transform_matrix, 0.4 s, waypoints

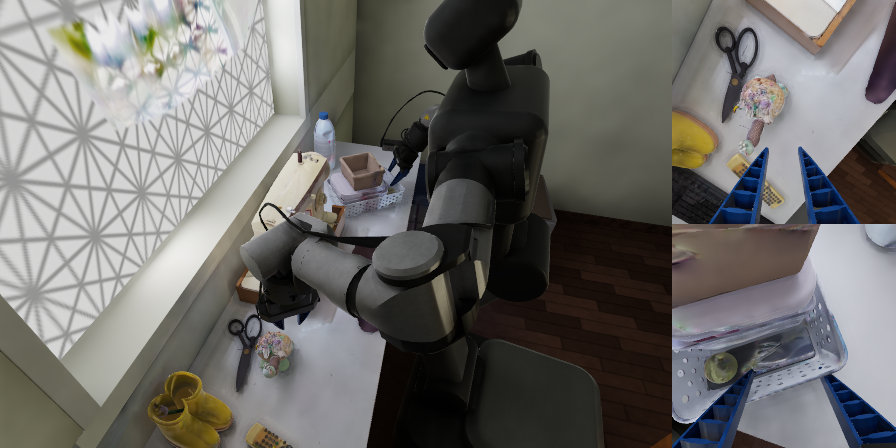R 286 -420 56, 40 21 -89, 48 -88 1, 71. L 269 386 186, 12 -12 -99, -71 -71 0, 31. Camera -15 796 901, 30 -69 -66, -92 -40 0
right matrix: 0.780 0.477 0.404 0.286 0.426 -0.879 0.214 -0.420 0.458 0.005 -0.889 0.056; gripper: 0.071
left matrix: 0.695 -0.709 0.119 0.269 -0.698 -0.705 -0.120 0.386 0.169 0.001 -0.986 0.186; gripper: 0.031

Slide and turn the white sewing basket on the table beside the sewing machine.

right matrix: 0.717 0.598 0.358 0.281 0.536 -0.802 0.264 -0.437 0.445 0.003 -0.895 0.053; gripper: 0.070
left matrix: 0.695 -0.709 0.119 0.269 -0.699 -0.705 -0.121 0.386 0.170 0.001 -0.986 0.187
